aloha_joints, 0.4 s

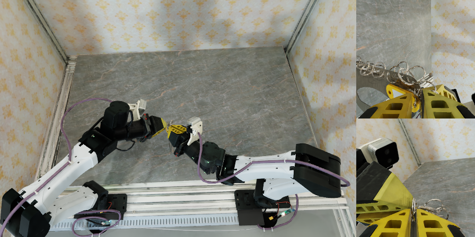R joints 71 74 25 47 30 24, 201 21 225, 75 66 -3, 60 -70 -40, 3. L joints -32 58 42 -15 29 -62, 215 53 224, 33 -83 -45, -2 -48 88, 8. Camera -170 -3 975, 48 0 -88, -3 -100 -2
[-0.557, 1.008, 0.737, -0.261, 0.514, -1.090, 0.08, 1.239, 1.285, 0.444, 0.818, 0.518, 0.414, 0.04]

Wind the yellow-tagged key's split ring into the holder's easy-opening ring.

[-0.557, 1.010, 0.742, -0.272, 0.521, -1.090, 0.07, 1.239, 1.285, 0.444, 0.818, 0.518, 0.414, 0.00]
